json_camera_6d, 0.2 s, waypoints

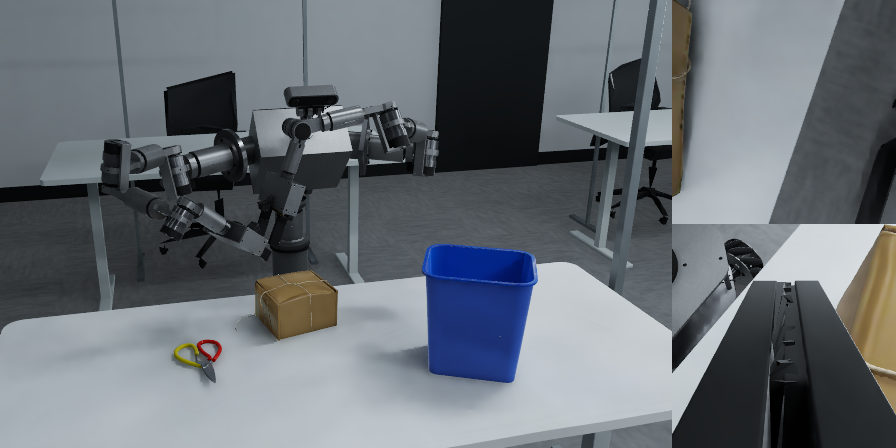R -187 77 1846, 52 41 75, 74 23 -63, 0. L -185 31 1921, -32 94 13, -53 -29 79, 72. Base. Camera 870, 0 -94 -34
{"right": {"position": [-0.187, 0.077, 1.846], "rotation": [0.432, -0.882, 0.187, 0.738, 0.227, -0.635], "gripper": 0.000}, "left": {"position": [-0.185, 0.031, 1.921], "rotation": [-0.783, -0.183, -0.594, -0.534, -0.292, 0.794], "gripper": 0.072}, "base": [0.000, 0.000, 0.000]}

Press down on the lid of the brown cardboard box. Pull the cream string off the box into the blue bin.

{"right": {"position": [-0.187, 0.077, 1.846], "rotation": [0.433, -0.882, 0.186, 0.738, 0.228, -0.635], "gripper": 0.000}, "left": {"position": [-0.185, 0.031, 1.921], "rotation": [-0.784, -0.184, -0.593, -0.532, -0.292, 0.795], "gripper": 0.072}, "base": [0.010, -0.001, 0.001]}
